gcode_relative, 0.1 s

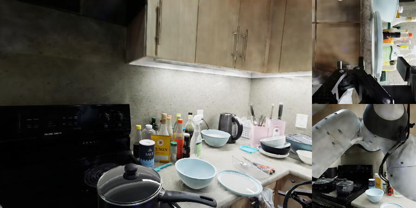R 445 -201 6, 92 40 -6, 7 0 100, 56. Camera 185 519 432, 88 -47 -10, -47 -88 4

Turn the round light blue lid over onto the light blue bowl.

G91 G1 X0.3 Y0.2 Z0.7 A0.1 B0.1 C0.0 S55.6
